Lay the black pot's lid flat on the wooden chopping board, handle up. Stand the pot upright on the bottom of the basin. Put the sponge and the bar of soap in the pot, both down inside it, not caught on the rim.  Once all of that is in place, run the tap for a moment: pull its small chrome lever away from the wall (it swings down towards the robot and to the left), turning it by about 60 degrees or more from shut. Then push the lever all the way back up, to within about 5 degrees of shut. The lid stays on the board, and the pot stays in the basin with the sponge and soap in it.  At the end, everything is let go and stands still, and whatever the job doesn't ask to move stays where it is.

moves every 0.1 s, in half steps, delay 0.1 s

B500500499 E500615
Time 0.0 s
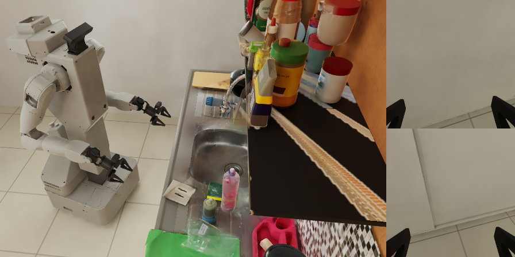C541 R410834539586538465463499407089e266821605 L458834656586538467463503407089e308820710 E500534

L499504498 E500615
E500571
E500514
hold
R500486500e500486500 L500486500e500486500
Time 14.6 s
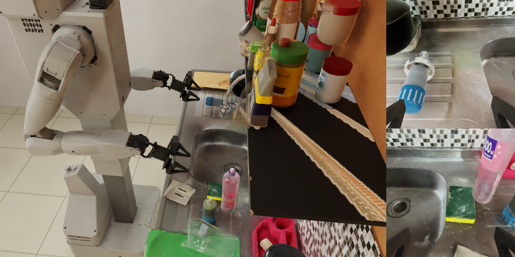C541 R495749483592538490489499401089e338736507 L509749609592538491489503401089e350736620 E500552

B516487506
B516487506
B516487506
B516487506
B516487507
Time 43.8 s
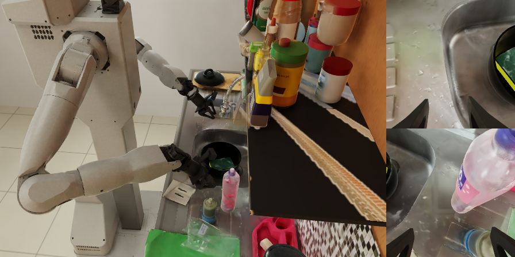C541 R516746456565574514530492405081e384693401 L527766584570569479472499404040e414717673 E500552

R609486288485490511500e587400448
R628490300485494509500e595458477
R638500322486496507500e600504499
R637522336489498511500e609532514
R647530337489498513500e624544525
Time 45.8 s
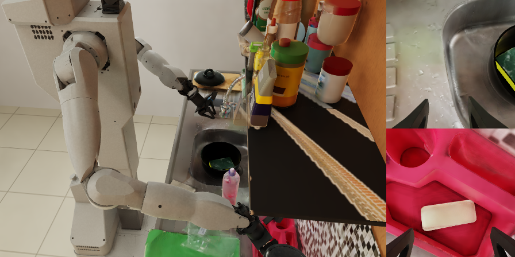C541 R565769404553584507538484409081e431698409 L527766584570569479472499404040e414717673 E500552

hold
hold
hold
R498508504500506500509
R499520510500514500509
R503530514500510500505
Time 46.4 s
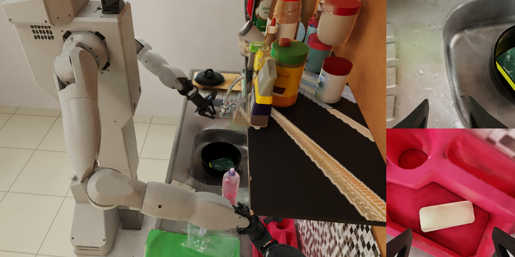C541 R565769401555584503533482407089e431699410 L527766584570569479472499404040e414717673 E500552

R508536522
R511528515
R514516495
R518506495502500500500
R518504499504500502500
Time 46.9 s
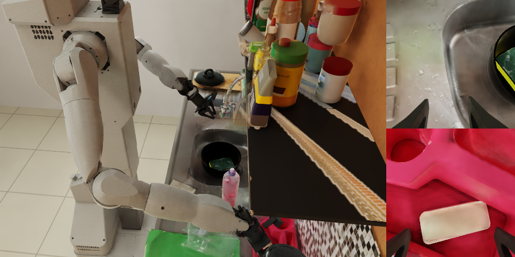C541 R566778405553585505533484407089e433703413 L527766584570569479472499404040e414717673 E500552

R512508505510500503500
R513510507514500503500
R511514513514500505500
R509512515514500505500
R509502511510500501500
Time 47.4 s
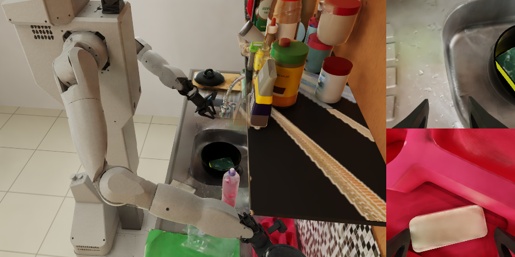C541 R568780403550586512533494406089e438703415 L527766584570569479472499404040e414717673 E500552

R506496506
R502498504
hold
hold
hold
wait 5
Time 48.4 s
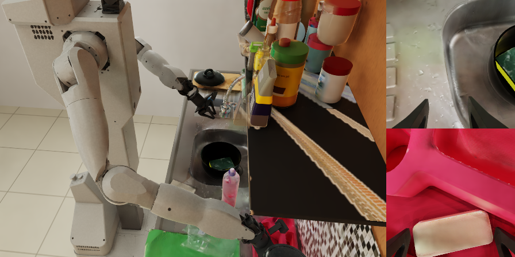C541 R568780404550586515533497406089e439703416 L527766584570569479472499404040e414717673 E500552

hold
R500498500500500500493
R500496500500500500493
R500496500500500500486
R500498500500500500486
R500498498500500500486
R500498500500500500493
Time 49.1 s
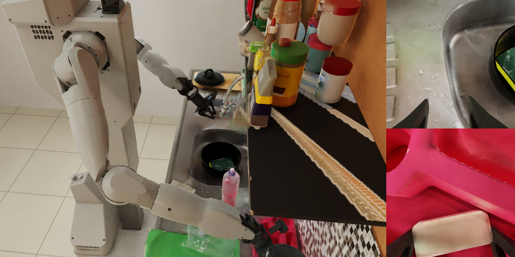C541 R568780404550585515533497406078e439703416 L527766584570569479472499404040e414717673 E500552

R500498500500500500493
R498476500500500500493
R496456500
R482432501
R467414488
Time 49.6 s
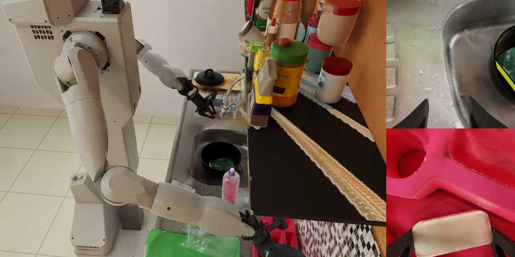C541 R568774408549585517534499406078e435701413 L527766584570569479472499404040e414717673 E500552

R431414493
R400426503
R374444533498498500490e373444430
R361446553500496500490e367428431
R354434570500496498490e365404429
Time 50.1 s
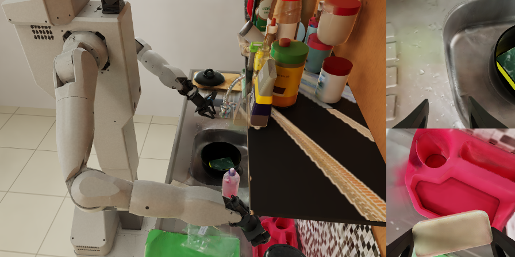C541 R553758409552584516533498406078e419692402 L527766584570569480473499404040e414717673 E500552

R345420585500496496490e365370423
R330410596502496496490e370324417
R319400608502494494490e390252411
R327406616502494494490e420232419
R334414629502492496490e449216427
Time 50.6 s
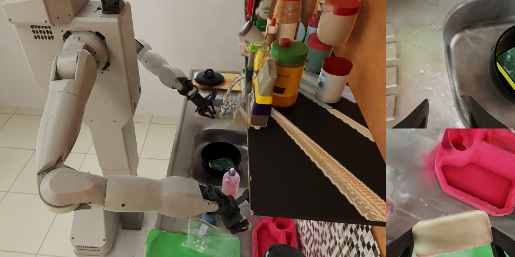C541 R538749416556581517533497406078e404678393 L527766584570569479472499404040e414717673 E500552

R354428622502494500490e470242442 L500496502e502502502
R364438619502496498490e493246454
R364446619e510246469 L502504500
R356460656502496502490e517284479 L502504504
R358464690504494500490e519334487
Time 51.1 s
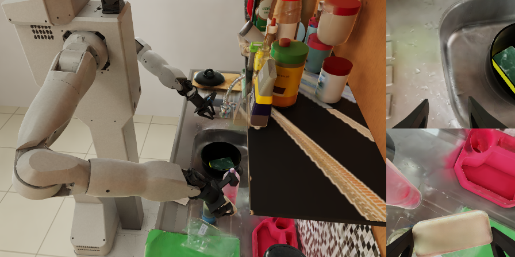C541 R526740426558579519535497406078e398658387 L526767583569569479472498404040e414717672 E500552

R383478690504494500490e510418493
R409496667504494502490e498502500
R447510604504496504490
R486516557
R512504535500500494490
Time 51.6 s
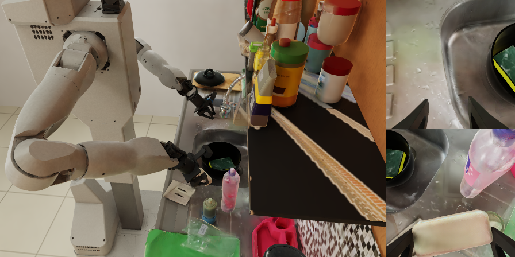C541 R508739457557579523538500407078e398652386 L526767583569569479472499404040e413717673 E500552

R509502540
R515526571e475670544
R525544605502500498490e487722573
R541560640504500496490e509756602
R555574669504498494490e534766624
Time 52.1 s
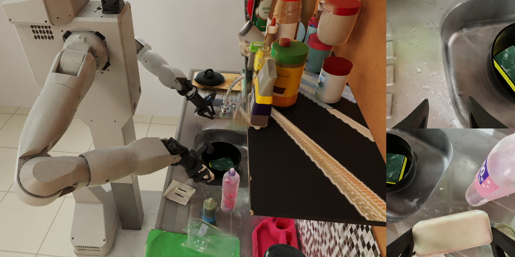C541 R510743466558578523539498408078e396672391 L526767583569569479472499404040e413717673 E500552

R565584694504498494490e558766644
R579592717503496492490e581760663
R588596741503494492490e602750678
R594602764503494492490e619738693
R599606782503492492490e632724706
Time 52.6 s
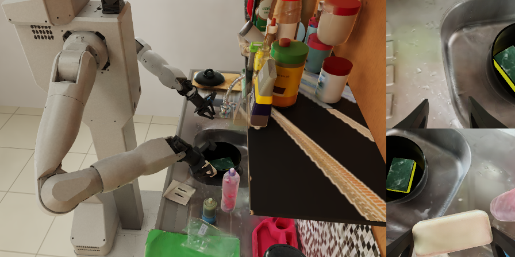C541 R515754482559578523538499407078e400697403 L526767583569569479472499404040e413717673 E500552

R604608798503492490490e643708717
R607620806503490490490e649688725
R607632812503490490490e654670730
R599656788496490502490e657648728
R593676760491490515490e661624724
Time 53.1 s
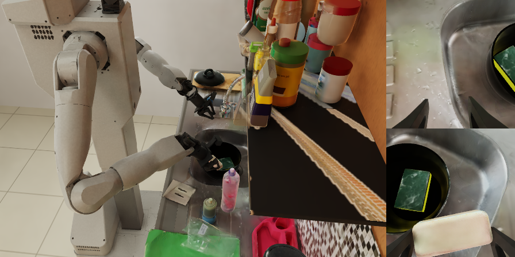C541 R523766502560576525538500407078e409716419 L526767583569569479472499404040e413717673 E500552

R583680721487490521490e656596700
R572676686484492525490e648572679
R560648648485492523490e630548646
R549616611487494519490e610526613
R539570572491496511490e577512575
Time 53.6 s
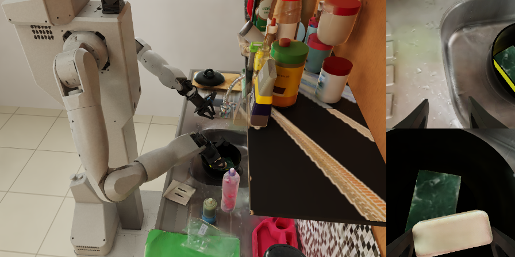C541 R532795528548585522541500409078e426729440 L526767583569569479472499404040e413717673 E500552

R528520532494498502490e539502538
R518492505
R509500487
R501502490
R502502494
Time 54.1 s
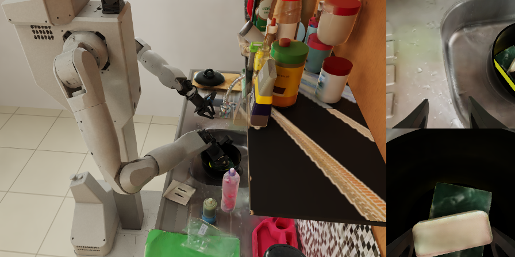C541 R535798534546586521542500409078e434731448 L526767584569569479472499404040e413717673 E500552

R502504494
R502502496
hold
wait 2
R500502498500500500514
R500502500500500500508
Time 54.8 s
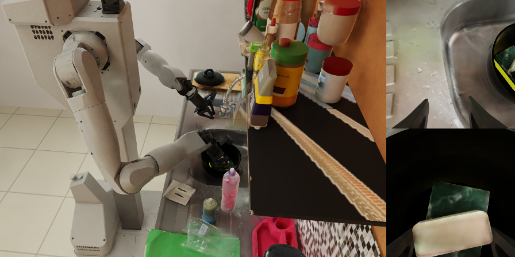C541 R535798534546586521542499409080e434731448 L526767584569569479472499404040e413717673 E500552

R500502500500500500505
hold
hold
hold
R498482498504500496500
R494460498505500492500
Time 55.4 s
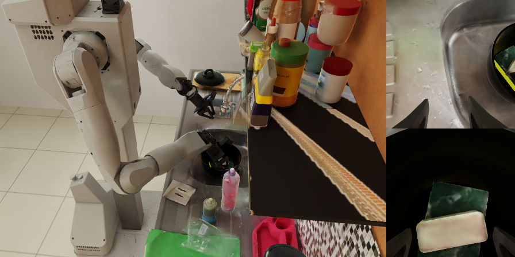C541 R535797533546586521542499409086e433730446 L526767584569569479472499404040e413717673 E500552

R494430494507500484500
R490416493509500479500e482478445
R500410472515494477500e489460423
R522406444516488475500
R556412412512484475500
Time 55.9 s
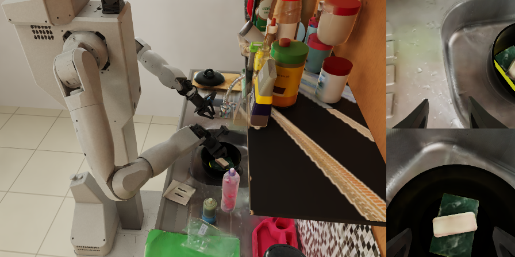C541 R533778533558575532546502411086e430724436 L526767584569569479472499404040e413717673 E500552

R578422397509480477500
R570412409511476479500
R559396422511476481500
R548386435511476481500
R543378445513478479500e499450456
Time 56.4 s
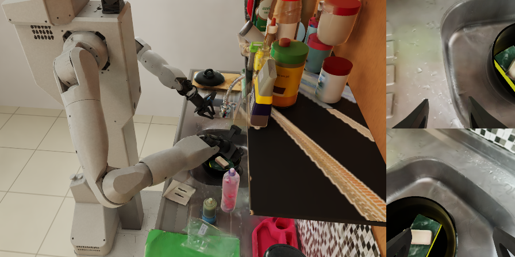C541 R550752511561558554565503424086e433706415 L526767583569569479472499404040e413717673 E500552

R537376452513478481500e498458464
R531380458513478483500
R524392462511474485500
R531380458513476481500
R541378459513478479500
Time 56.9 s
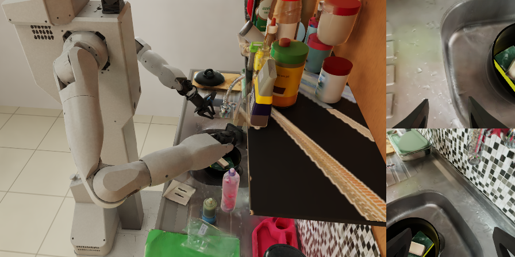C541 R556721503553540574581500442086e435695408 L526767583569569479472499404040e413717673 E500552

R542386465513478481500e526486500
R544432503507486488500e538510524
R545474539504494494500
R524512557
R511514549
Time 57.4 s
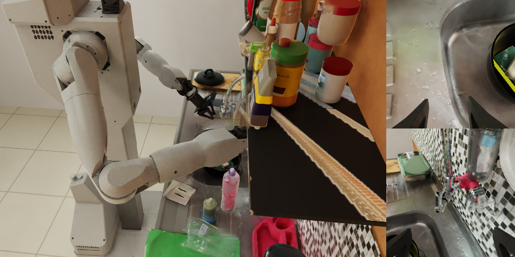C541 R567705502549531581586494450086e441692410 L526767583569569479472499404040e414717673 E500552

R507504522
R504502504
R504498496
hold
hold
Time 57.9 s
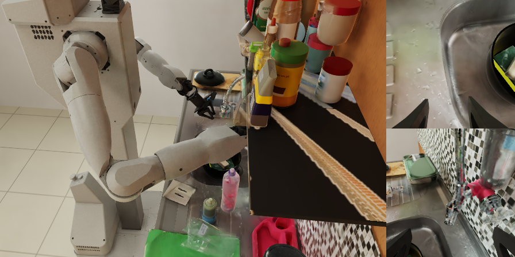C541 R568705506548531582587495451086e445695413 L526767583569569479472499404040e413717673 E500552

hold
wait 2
R507506512500500500460
R514510525500500500460
R521514541502500500461
R524518559502500500482
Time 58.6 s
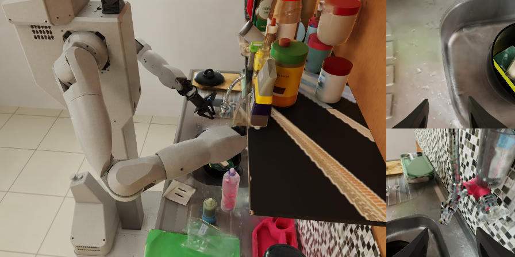C541 R570706507549531581586494450035e447696415 L526767583569569479472499404040e414717673 E500552

R522520559
R521514551
R518508535
R514506523
R507504512
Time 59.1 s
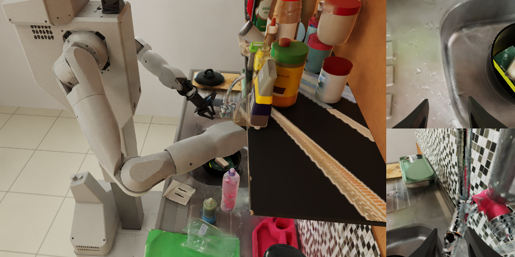C541 R575709519548530582587495451031e452699422 L526767583569569479472499404040e414717673 E500552

R502506504
R500506502
R500504502
R500504502
R500504502
R500504502
hold
R500502500500500500477
R500502500500500500477
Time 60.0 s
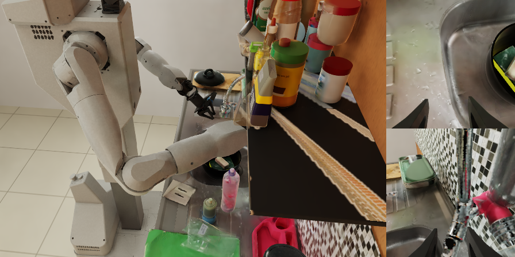C541 R575709519549530582587495450020e453700423 L526767583569569479472499404040e414717673 E500552

R500502500500500500489
R506502496
R506502496
R506504496
R504504498496500494500
R502504500491496489500
R498504504485492481500
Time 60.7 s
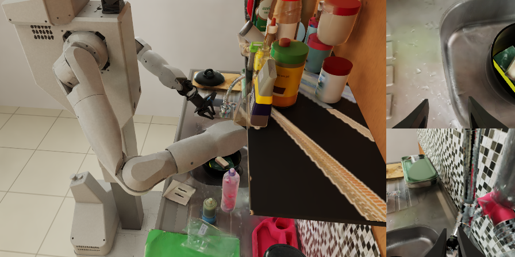C541 R574710520547531583588492453012e453699422 L526767583569569479472499404040e414717673 E500552

R496504506482490477500
R492506507478486472500
R490506507476482468500
R491510509474480468500
R489512511474480468500
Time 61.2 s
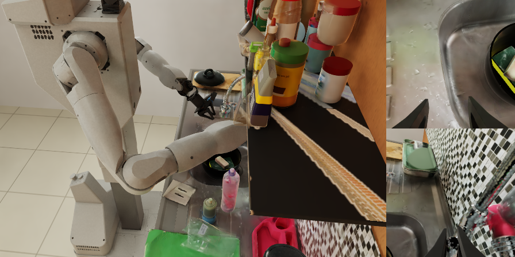C541 R572710522544534583587460470012e454696421 L526767582569569478471499404040e414717673 E500552

R491514509474480468500
R493514509476478468500
R494514506476478468500
R494518504476478470500
R496518502476478472500e506500506
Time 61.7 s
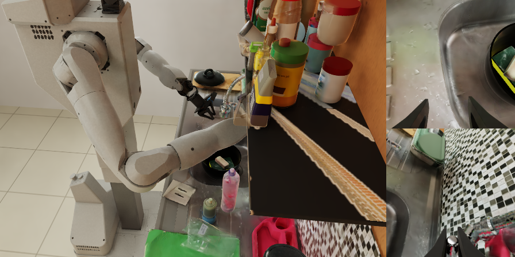C541 R570713525540539583575434495012e456693420 L526767582569569478471499404040e414717673 E500552

R498520502478480474500e507502508
R500516500482484477500
R504512500487486481500
R504506494489492489500
R505496490494498496500
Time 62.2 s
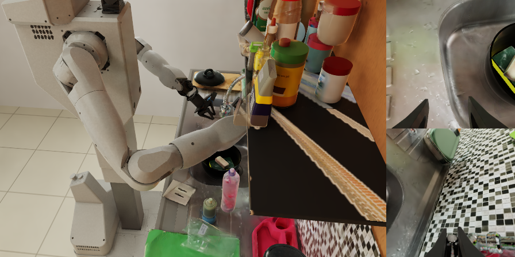C541 R568716526535544583558420517012e458692421 L526767582569569478471499404040e414717673 E500552

R503496492
R504498494
R504498494
R504498494
R504498494
R503498492
R504498494
R504498494
R504498496
